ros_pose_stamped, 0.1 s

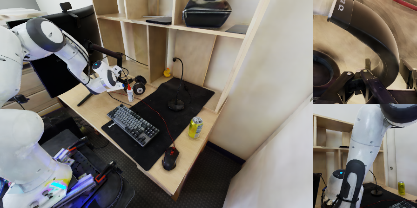R 697 301 26, 59 9 -80, -49 83 -27, 50. Camera 94 -467 628, 61 44 -65, 58 -81 -1
pose: {position: {x: 0.6965, y: 0.3011, z: 0.0259}, orientation: {x: -0.286, y: 0.905, z: -0.049, w: 0.310}}
gripper: {position: 0.0498}

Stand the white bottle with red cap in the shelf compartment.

pose: {position: {x: 0.6795, y: 0.2996, z: 0.0505}, orientation: {x: -0.285, y: 0.904, z: -0.046, w: 0.314}}
gripper: {position: 0.0501}
